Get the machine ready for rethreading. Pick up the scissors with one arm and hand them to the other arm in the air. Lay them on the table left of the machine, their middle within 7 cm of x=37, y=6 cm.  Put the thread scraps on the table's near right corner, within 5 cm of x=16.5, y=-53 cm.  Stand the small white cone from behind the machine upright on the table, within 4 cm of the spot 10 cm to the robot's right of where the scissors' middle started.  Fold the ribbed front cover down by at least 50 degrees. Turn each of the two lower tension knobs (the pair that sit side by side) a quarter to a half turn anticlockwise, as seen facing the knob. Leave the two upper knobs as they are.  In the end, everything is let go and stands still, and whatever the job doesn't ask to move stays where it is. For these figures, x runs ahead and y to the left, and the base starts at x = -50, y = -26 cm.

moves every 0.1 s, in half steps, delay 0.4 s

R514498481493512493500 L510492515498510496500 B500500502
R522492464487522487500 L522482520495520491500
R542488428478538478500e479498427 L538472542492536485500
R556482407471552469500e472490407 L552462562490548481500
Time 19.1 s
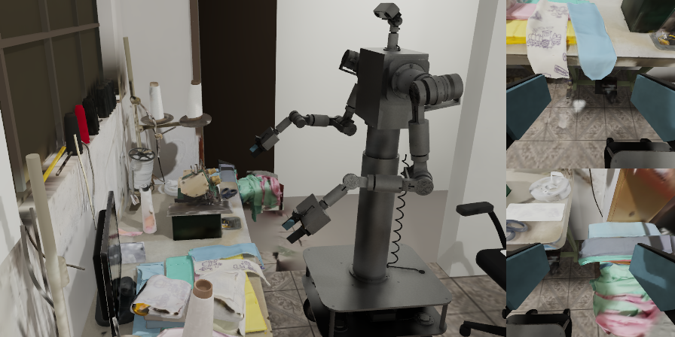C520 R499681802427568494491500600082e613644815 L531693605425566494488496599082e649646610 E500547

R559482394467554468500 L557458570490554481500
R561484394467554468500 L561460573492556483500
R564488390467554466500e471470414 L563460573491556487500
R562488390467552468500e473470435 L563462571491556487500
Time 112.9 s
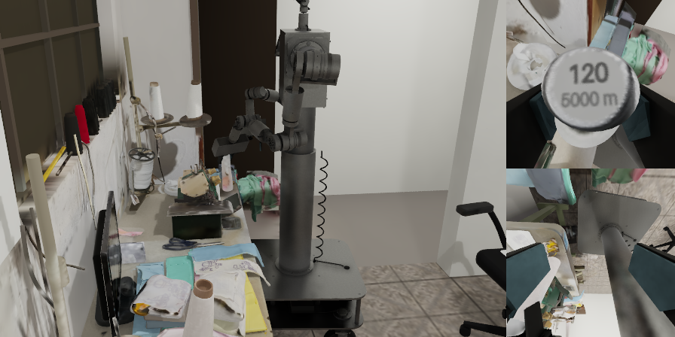C520 R499674791505594465599500514081e543620855 L466672748473577558589497546044e524622655 E500547

hold
L500498500500500500530
L500498500500500500530
L500500500500500500518
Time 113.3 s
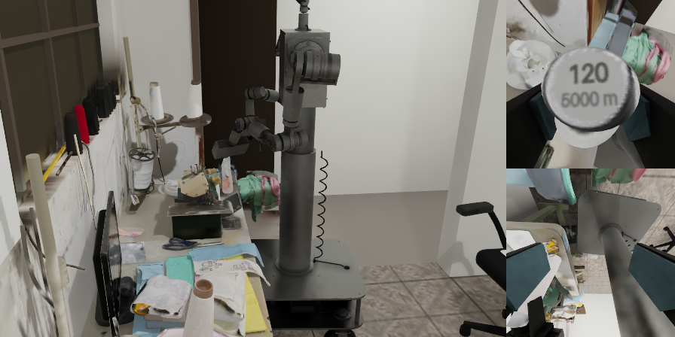C520 R499674791505594465599500514081e543620855 L466673748473576558589497546044e525622655 E500547

hold
hold
hold
hold
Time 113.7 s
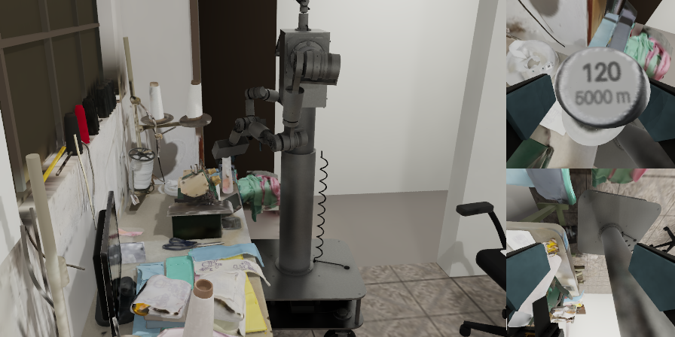C520 R499674791505594465599500514081e543620855 L466673748473576558589497546073e525622655 E500547

L508492482
L516486464
L527482442
L535474430
L531478440e548518467
L523484452e546512483
L512490478
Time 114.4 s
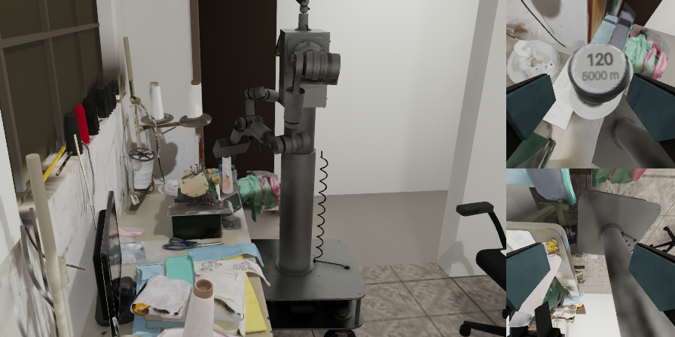C520 R499674791505594465599500514081e543620855 L469670742472576559588496546073e528624650 E500547

L504500494
hold
hold
hold
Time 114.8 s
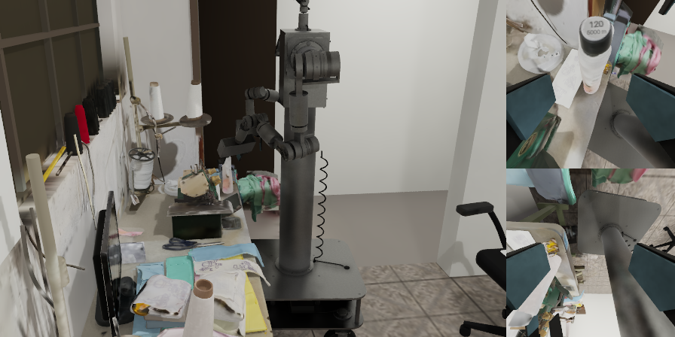C520 R499674791505594465599500514081e543620855 L474666732472576559589496546073e535627644 E500547

hold
hold
hold
hold
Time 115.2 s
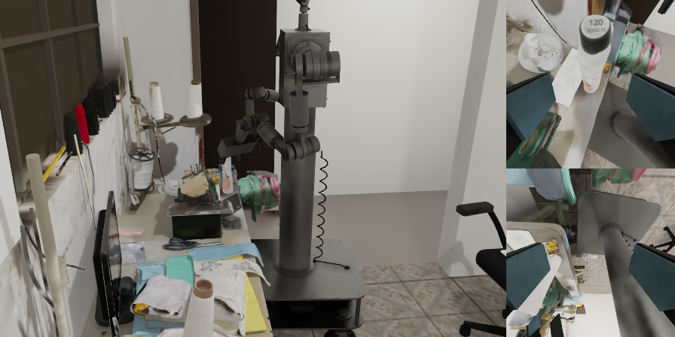C520 R499674791505594465599500514081e543620855 L474666732472576559589496546073e535627644 E500547

hold
hold
hold
hold
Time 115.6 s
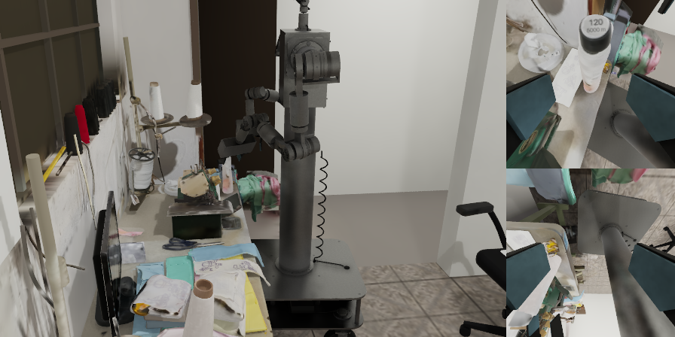C520 R499674791505594465599500514081e543620855 L474666732472576559589496546073e535627644 E500547

hold
hold
hold
hold
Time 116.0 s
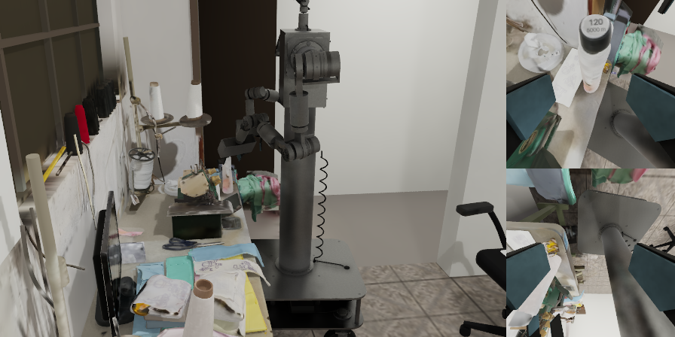C520 R499674791505594465599500514081e543620855 L474666732472576559589496546073e535627644 E500547

done
